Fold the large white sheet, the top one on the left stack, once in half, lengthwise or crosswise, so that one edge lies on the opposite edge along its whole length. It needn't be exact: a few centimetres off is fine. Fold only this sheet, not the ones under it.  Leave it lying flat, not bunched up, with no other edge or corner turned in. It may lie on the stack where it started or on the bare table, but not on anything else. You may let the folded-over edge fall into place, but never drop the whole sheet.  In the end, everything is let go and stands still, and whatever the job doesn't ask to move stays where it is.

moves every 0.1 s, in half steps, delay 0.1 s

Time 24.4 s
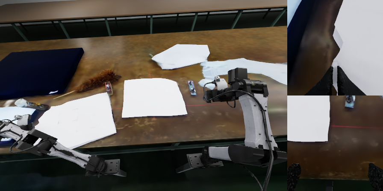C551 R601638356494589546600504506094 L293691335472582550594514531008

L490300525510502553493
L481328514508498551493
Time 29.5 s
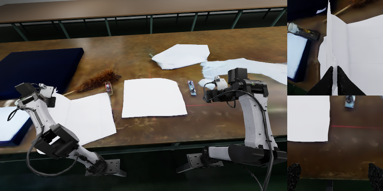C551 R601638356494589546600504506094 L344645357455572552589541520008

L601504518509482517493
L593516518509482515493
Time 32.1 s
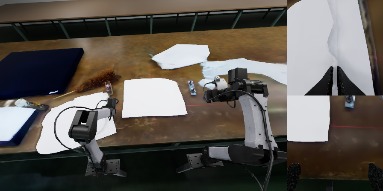C551 R601638356494589546600504506094 L414706378446567551583551522008

L489498489502494504493
L492496495
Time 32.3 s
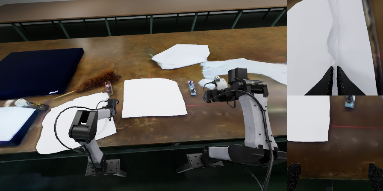C551 R601638356494589546600504506094 L413706376443566549582552524008

L496492502
L498494502
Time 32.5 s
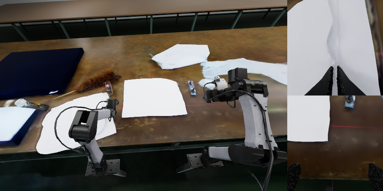C551 R601638356494589546600504506094 L412706376442565549581553525008

L500494502
L500496502
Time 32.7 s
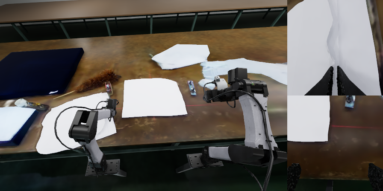C551 R601638356494589546600504506094 L412706376442565549581553526008

L500496502
L500496502
L502496502
L502496502
L502496502
L502496502
L502496502
L502496502502500500525
L502496502502500500525
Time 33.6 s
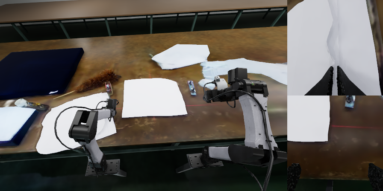C551 R601638356494589546600504506094 L412706376442565549581553526011

L500496502502500500519
L500496502
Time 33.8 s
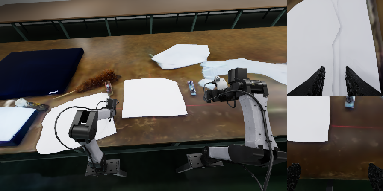C551 R601638356494589546600504506094 L412706376442565549581553526031

L500496502
L500496502
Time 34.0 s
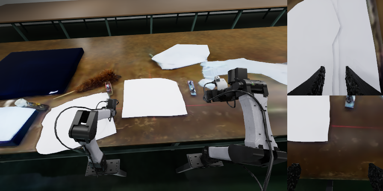C551 R601638356494589546600504506094 L412706376442565549581553526031

L504484502502500498509
L508470505502500496509
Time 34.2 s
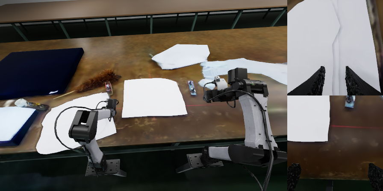C551 R601638356494589546600504506094 L412706376442565549581553526031

L516446505503500492505
L524432506501500490500
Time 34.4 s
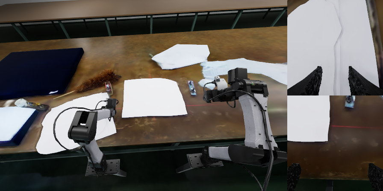C551 R601638356494589546600504506094 L412705376442564550581552527040

L526416496495500484500
L525412484490500479500
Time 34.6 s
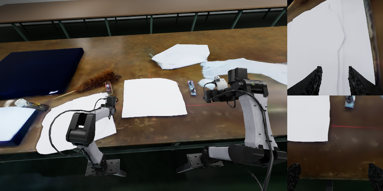C551 R601638356494589546600504506094 L414696378443563553582549530040

L517412461478498472500
L509414445469496467500
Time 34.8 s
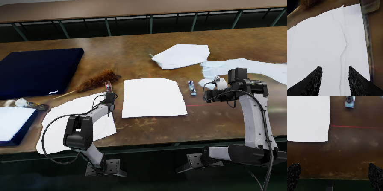C551 R601638356494589546600504506094 L415686379445564554583545532040

L504428432463494467500
L498442424461494467500
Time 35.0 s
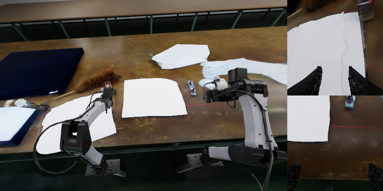C551 R601638356494589546600504506094 L416676378449568553586540532040

L498466424460494471500
L502480428462496475500
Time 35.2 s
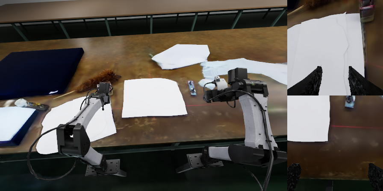C551 R601638356494589546600504506094 L415670377451571550587536533040

L505494440468498479500
L506502450471500482500
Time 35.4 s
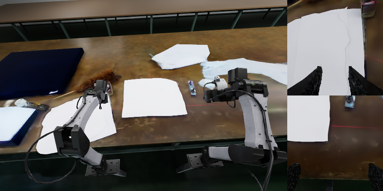C551 R601638356494589546600504506094 L415666373454576546588533533040

L507510460477500486500
L506512470481502488500
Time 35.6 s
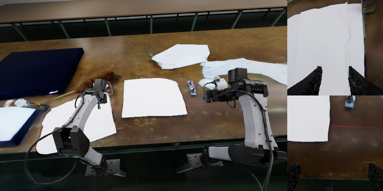C551 R601638356494589546600504506094 L414664370457580541589532532040

L508514477485502491500
L508512481487502493500
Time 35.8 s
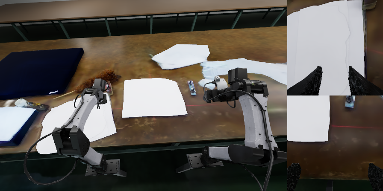C551 R601638356494589546600504506094 L415664369457581540589532532040

L505510484489500493500
L505510486491500493500
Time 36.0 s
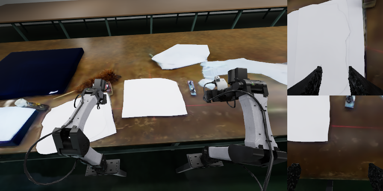C551 R601638356494589546600504506094 L415664368458582539590532531040

L505508488491500493500
L503510492492500495500
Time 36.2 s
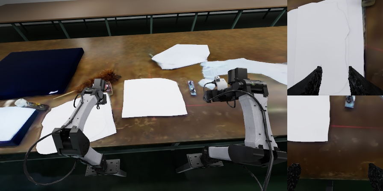C551 R601638356494589546600504506094 L415664367459583538590531531040

L500508496
L500510498
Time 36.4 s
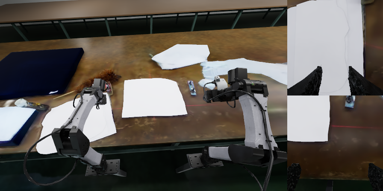C551 R601638356494589546600504506094 L415664367460584537591530530040

L500510500
L500508502
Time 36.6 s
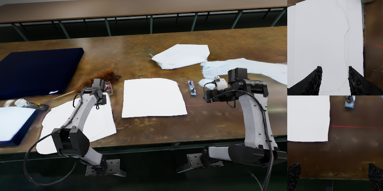C551 R601638356494589546600504506094 L416664366461584536591530530040

L500506502
L500506502
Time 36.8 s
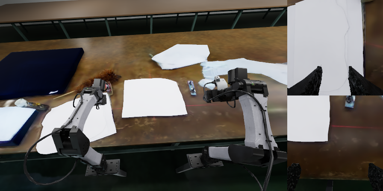C551 R601638356494589546600504506094 L416665366461585536591530530040

hold
hold
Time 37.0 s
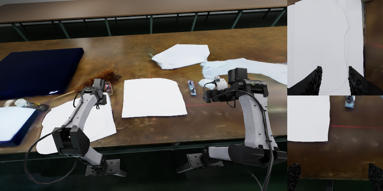C551 R601638356494589546600504506094 L416665366461585535591530530040

hold
hold
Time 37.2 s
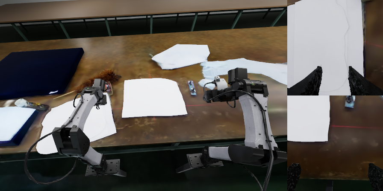C551 R601638356494589546600504506094 L416665366461585535591530530040

hold
hold
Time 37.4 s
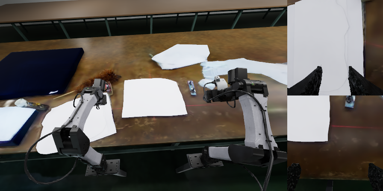C551 R601638356494589546600504506094 L416665366461585535591530530040

hold
hold
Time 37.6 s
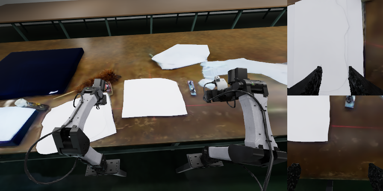C551 R601638356494589546600504506094 L416665366461585535591530530040

hold
hold
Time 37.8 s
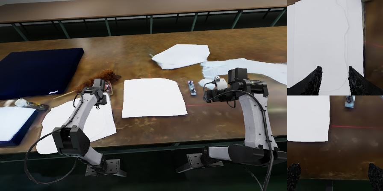C551 R601638356494589546600504506094 L416665366461585535591530530040

hold
hold
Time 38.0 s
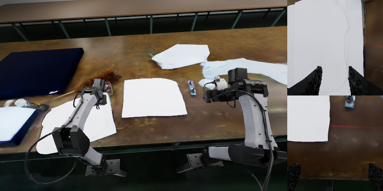C551 R601638356494589546600504506094 L416665366461585535591530530040

hold
hold
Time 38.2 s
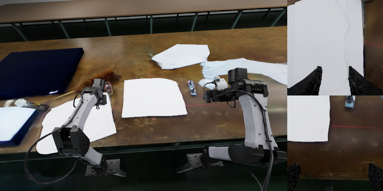C551 R601638356494589546600504506094 L416665366461585535591530530040

done
